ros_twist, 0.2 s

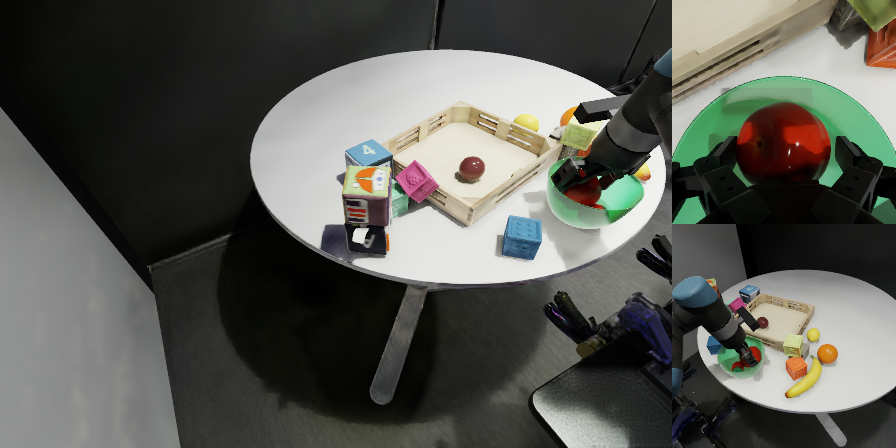R 440 -78 48, 26 -8 -96, -29 -96 0, 85. Camera 134 537 561, 65 -24 -72, -43 -90 -10

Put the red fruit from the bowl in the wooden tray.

twist: {linear: {x: -0.002, y: 0.001, z: 0.004}, angular: {x: 0.00, y: -0.01, z: -0.02}}
gripper: {position: 0.057}
